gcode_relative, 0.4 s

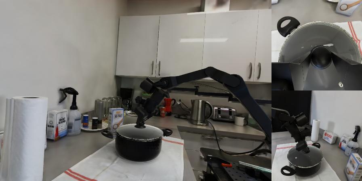R 527 -170 158, 50 -15 -85, -31 -95 -1, 41. Camera 414 505 337, 21 -98 -2, -97 -22 7

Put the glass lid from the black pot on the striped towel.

G91 G1 X1.1 Y-1.1 Z28.4 A-0.1 B-0.2 C0.0 S0.0
